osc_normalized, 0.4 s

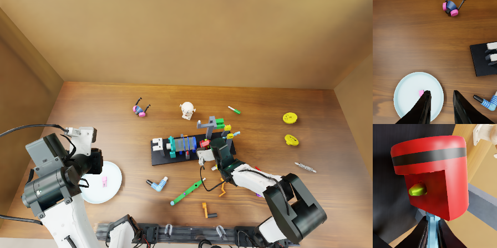R 380 -89 72, 79 5 -61, 56 36 75, 11. L 224 338 312, 63 6 -77, 3 -100 -5, 24. Camera 12 40 895, 49 1 -87, 3 -100 0

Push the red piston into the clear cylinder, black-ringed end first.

[0.062, 0.038, 0.061, 0.112, 0.000, -0.017, 1.00, 0.000, 0.000, 0.000, 0.000, 0.000, 0.000, 0.49]
